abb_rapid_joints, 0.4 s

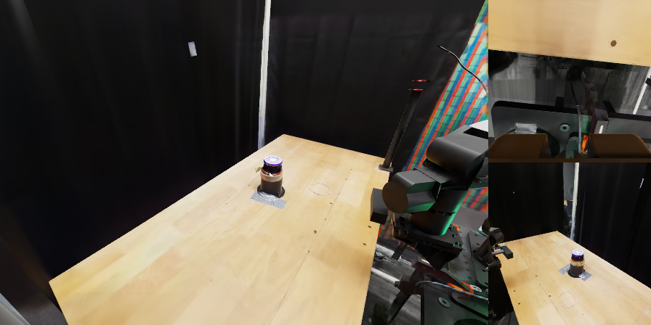R joints 46 92 65 -67 -2 36, 131 181 82, -7 -3 -100, 18 -98 2, 9. Camera 274 648 467, 56 -67 -49, -76 -65 1
MoveAbsJ [46.2,91.7,65.1,-67.3,-1.7,35.7], vmax, fine, tool0;
g_MoveTo 8.6;

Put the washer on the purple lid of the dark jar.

MoveAbsJ [50.2,90.9,59.4,-63.2,-2.7,41.0], vmax, fine, tool0;
